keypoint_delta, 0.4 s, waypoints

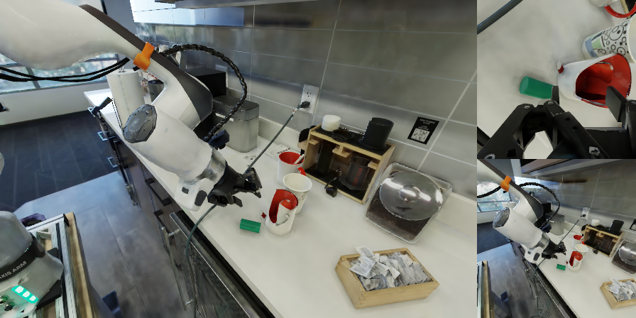R 31 393 415, 54 78 34, 82 -57 2, 55. Camera 521, 1 54 84, 100 -1 0

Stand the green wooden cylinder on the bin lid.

R502495524481520423474532501
